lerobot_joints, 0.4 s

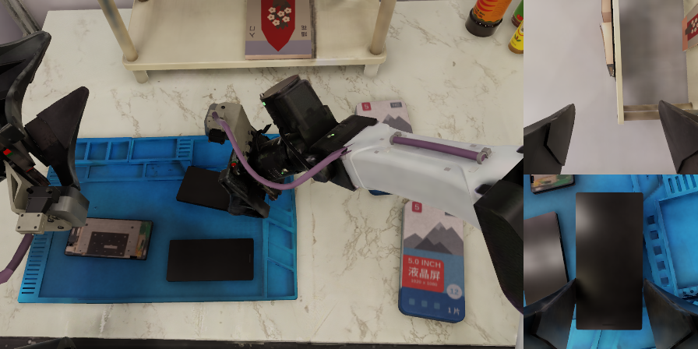R joints 42 115 75 -8 -34 -20, 294 85 60, 2 80 -60, 97 -15 -17, 69. L joints 15 45 41 5 63 92, 290 240 350, 66 -75 1, 3 1 -100, 86. Camera 1 1 701, 45 6 -89, 3 -100 -5
{"right_j1.pos": 41.9, "right_j2.pos": 114.8, "right_j3.pos": 74.8, "right_j4.pos": -8.2, "right_j5.pos": -34.2, "right_j6.pos": -20.2, "right_grip.pos": 80, "left_j1.pos": 14.6, "left_j2.pos": 45.1, "left_j3.pos": 41.1, "left_j4.pos": 4.9, "left_j5.pos": 63.2, "left_j6.pos": 91.6, "left_grip.pos": 100}

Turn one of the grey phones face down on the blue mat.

{"right_j1.pos": 34.2, "right_j2.pos": 113.6, "right_j3.pos": 65.8, "right_j4.pos": 18.8, "right_j5.pos": -48.7, "right_j6.pos": 23.0, "right_grip.pos": 64, "left_j1.pos": 9.4, "left_j2.pos": 64.1, "left_j3.pos": 24.1, "left_j4.pos": 38.9, "left_j5.pos": 66.3, "left_j6.pos": 91.6, "left_grip.pos": 100}
